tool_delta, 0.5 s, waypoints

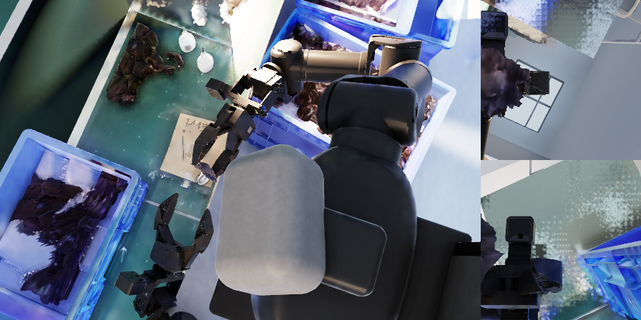R -85 867 171, -55 1 -83, 36 91 -23, 74. L -107 883 111, 34 -28 90, 79 -42 -44, 89. Camera 1084, 0 98 22, 100 0 0

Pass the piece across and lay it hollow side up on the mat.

R499499501500500499490 L493502585500500500499
